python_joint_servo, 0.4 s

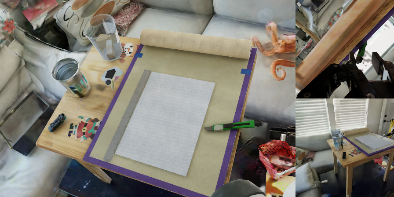R joints -49 54 -12 -67 63 54 -89, 482 -319 8, 19 97 -12, -64 21 74, 34. Camera 151 -179 724, 51 26 -82, 13 -97 -22
arm.servo_j([-0.858, 0.942, -0.206, -1.173, 1.091, 0.934, -1.548])
arm.gripper.move(0.034)

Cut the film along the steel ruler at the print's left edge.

arm.servo_j([-0.846, 0.760, -0.241, -1.564, 1.220, 1.051, -1.298])
